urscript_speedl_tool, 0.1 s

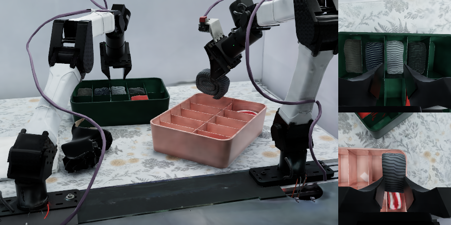R 139 370 1265, -59 65 47, 51 -15 85, 36. L -175 419 1418, -9 74 67, 99 -2 16, 44. Camera 539, 0 36 93, 100 0 0

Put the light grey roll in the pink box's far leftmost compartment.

speedl(in_tool([-0.008, 0.003, 0.011, 0.02, -0.04, 0.03]), a=5) # right
rq_move(162) # right
speedl(in_tool([-0.004, 0.005, 0.007, 0.00, 0.00, 0.00]), a=5) # left
rq_move(132) # left
